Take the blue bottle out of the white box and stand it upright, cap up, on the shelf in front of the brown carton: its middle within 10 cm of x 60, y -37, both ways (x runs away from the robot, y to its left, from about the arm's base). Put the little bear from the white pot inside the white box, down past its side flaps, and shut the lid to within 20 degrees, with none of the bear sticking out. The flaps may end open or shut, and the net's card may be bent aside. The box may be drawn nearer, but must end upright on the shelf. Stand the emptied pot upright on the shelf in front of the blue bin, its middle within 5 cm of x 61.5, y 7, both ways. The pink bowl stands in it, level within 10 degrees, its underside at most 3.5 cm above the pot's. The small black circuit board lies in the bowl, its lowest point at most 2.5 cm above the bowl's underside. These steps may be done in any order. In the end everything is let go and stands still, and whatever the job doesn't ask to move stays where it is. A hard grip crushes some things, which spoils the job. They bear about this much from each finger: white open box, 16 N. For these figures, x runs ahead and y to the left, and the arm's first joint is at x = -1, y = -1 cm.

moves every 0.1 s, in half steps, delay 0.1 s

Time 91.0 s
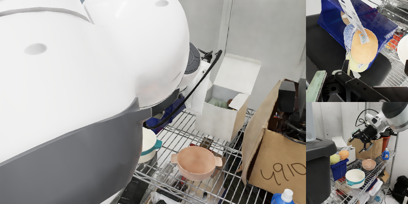C534 R498618428489569571478568430087e473523288

R497552593
R500554585
R505550570
R507544558
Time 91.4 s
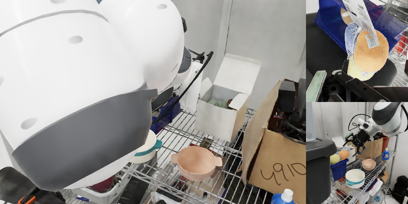C534 R495624438489570570479567429087e474526298

R508538548
R508528538
R508520528
R507514521
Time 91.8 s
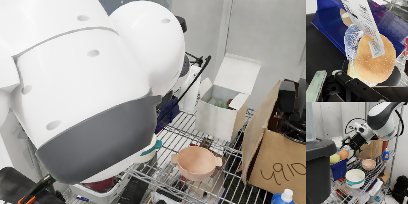C534 R495628443489570571478568430087e475531303

R507510517
R506510515
R504510515502500500460
R502512514502500500460
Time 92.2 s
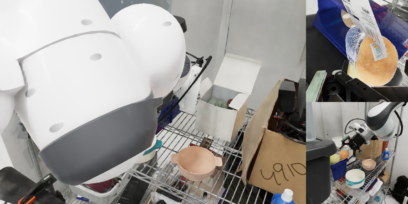C534 R496629444489569571478568430086e476532304

R500510510502500500460
R501504506502500498460
R502502502500500498460
R498504498500498500460
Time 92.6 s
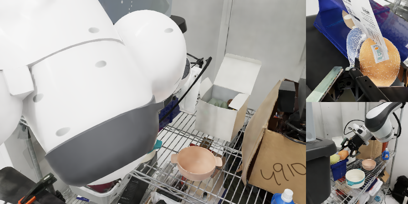C534 R496630446489568572477569431054e476533305

R499504496498498500460
R499502496498498500460
R499502496498498500460
R499502496
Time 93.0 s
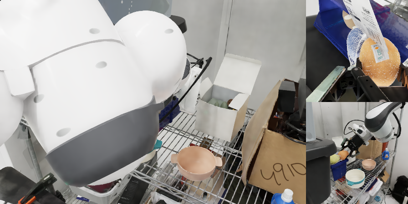C534 R497630446489568572477569431052e476534305

R499502496
R499502496
R499502496
R498490500
R499480504
R499468506
R498458510
R499460508
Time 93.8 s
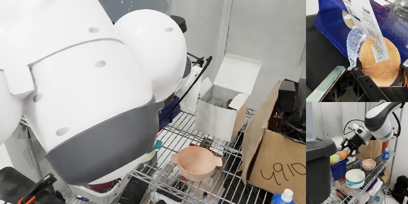C534 R497629446489569572478568431052e476533305

R499464508
R499470506
R499474504
R499476504
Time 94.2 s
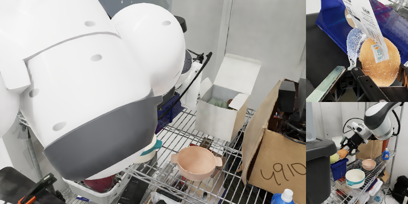C534 R497627447488569571479568430052e476532305

R499476504
R498478502
R498484500
R498492498
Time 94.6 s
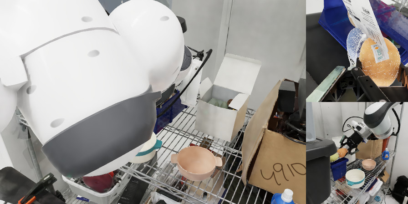C534 R497625448489569572479569430052e475531305

R497498495
R497502495
R494504497
R496504497
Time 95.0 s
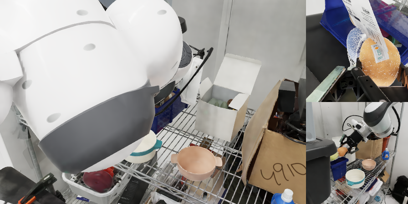C534 R497624448489569571478568430052e475530305

R498504498
hold
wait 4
R503498507502516502490
R501498516503532505490
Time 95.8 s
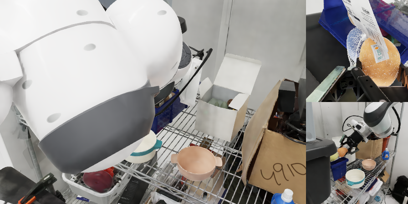C534 R496624447489569571477568431052e474530306

R498498524501542506490
R491498531499548506490
R491496533499550504490
R495492532499550504490
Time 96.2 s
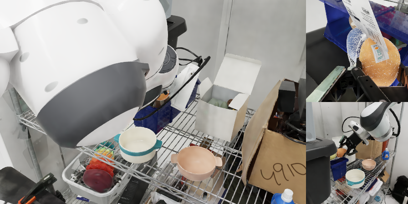C534 R497626450498568574462568437052e472528311

R497494528499548504490
R500498524499542504490
R501500520500536502490
R501502520502532502490
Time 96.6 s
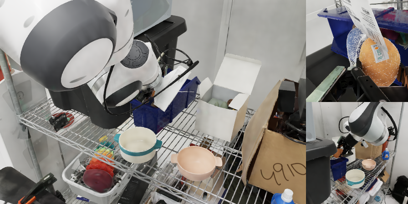C534 R496626454516568571443566450052e460522325

R502504525502530502490
R500508526501528504490
R498508526501522504490
R498508522502514502490
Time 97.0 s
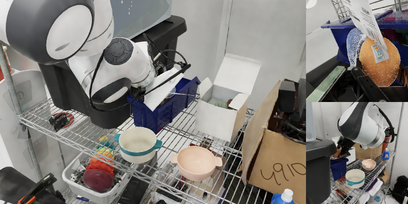C534 R496626455526569568435564460052e452520333

R499506518500506500490
R500506512
R500506512
R496506512
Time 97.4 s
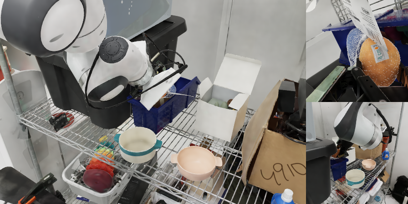C534 R497627456529569567433564463052e449520336

R496506512
R494508511
R494508509
R495508507
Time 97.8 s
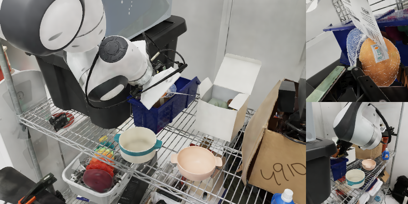C534 R497626457529568567433565463052e448521337

R497508506
R499506504
R499506504
R499504504
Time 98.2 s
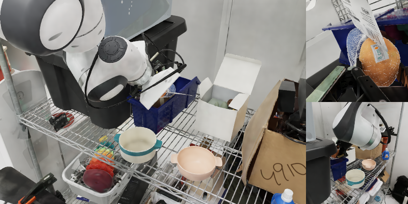C534 R496627457529569567433565463052e448521337

hold
hold
hold
hold
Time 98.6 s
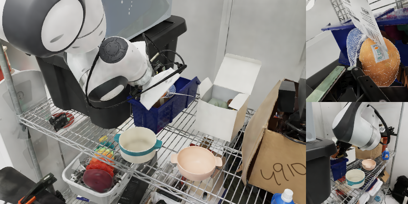C534 R496627458529569567433564463052e448521337

hold
R496504499
R494508497
R492512497
R490514496
R493510495
R497506495
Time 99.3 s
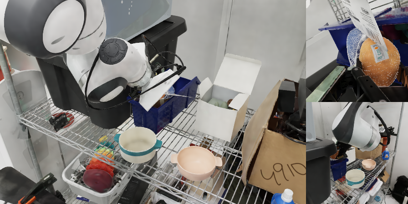C534 R495629458528569566432563463052e448522338

R499504496
R499504496
R499504496502500498519
R499504496502500498519
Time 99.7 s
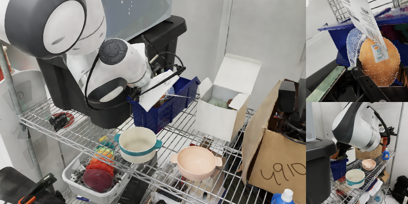C534 R495629458528569566432563463052e449522338

R499504496502500498519
R499502496500500498513
R501498496
R501496496
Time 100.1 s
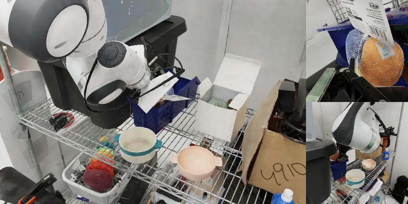C534 R495630458529569567432564464071e449523338

R501496496
R499496496
R499496496
R499498496
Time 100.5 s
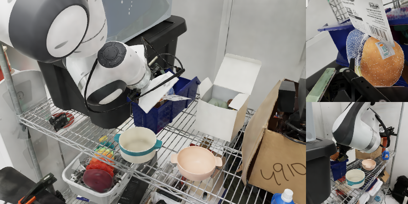C534 R495630458529568567432564464071e449523338

R499496496
R498496498
R496488489
R493480481
R490474474
R487470469
R485468467
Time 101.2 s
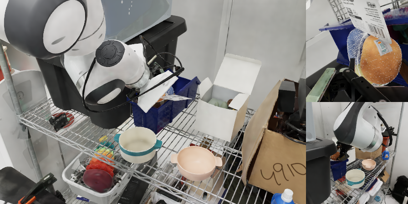C534 R494628456529568567433564464071e449521336

R485468467
R485470467
R485470467
R488478476
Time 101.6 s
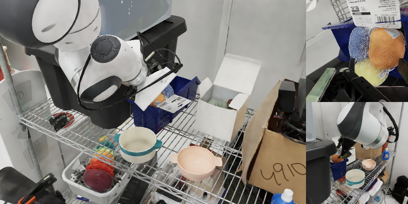C534 R493624452529568567433565463071e448516333

R490486484
R495494491
R496498497
hold
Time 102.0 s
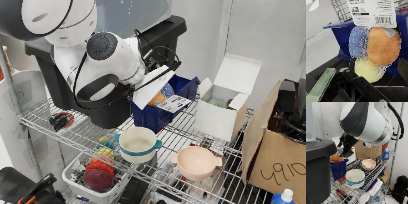C534 R492622449529569567434565462071e447513331

hold
hold
hold
hold
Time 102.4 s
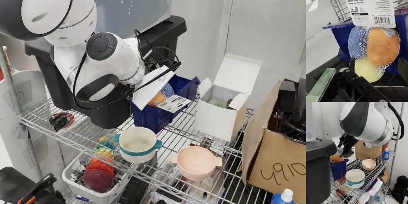C534 R492622449529569567433564463071e447513331

hold
hold
hold
hold
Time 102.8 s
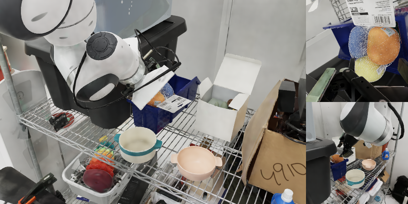C534 R492621449529569567433564463071e447513330

R512480463502526512469
R524460427502552525469
R536458403501574533472
R535460396500584536482
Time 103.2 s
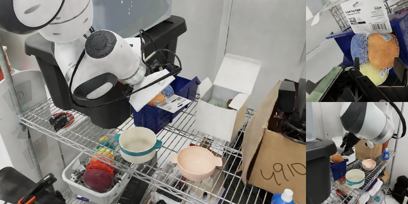C534 R495620443534570563423559475053e444511330

R527472407502586539491
R515492432504570535500
R515494456507560530500e339498555
R516494474507548521500e373510548
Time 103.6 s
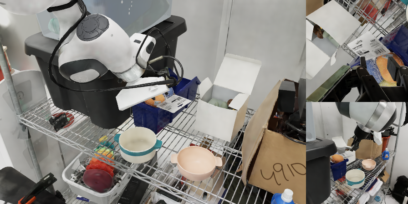C534 R500617429542577547411545506040e425503333

R525500472504554523500e370524552
R520500477503546517500
R530508464501558520500
R538514453500570524500
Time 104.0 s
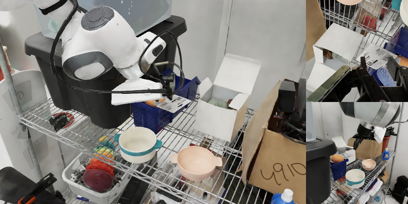C534 R504617422542582539410531531040e409503338

R547516445497580528500
R554514444497584528500
R555510448497584528500
R558510457497584528500
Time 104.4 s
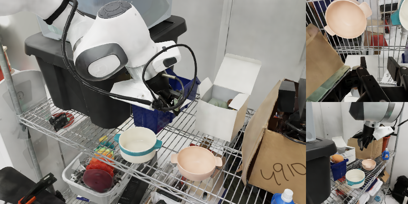C534 R508620411537590524423515563040e400507343

R557512463497584530500
R556520469499582530500e531560548
R555530471499582530500e551560545
R553546472499582532500
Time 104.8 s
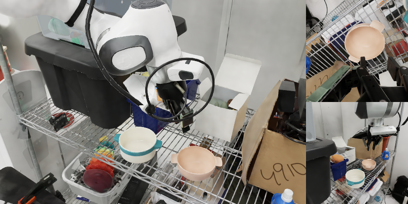C534 R516625397523597507465502594040e402514349

R551558474499580532500
R545574483499572530500
R540586492501566529500
R531600511501542518500
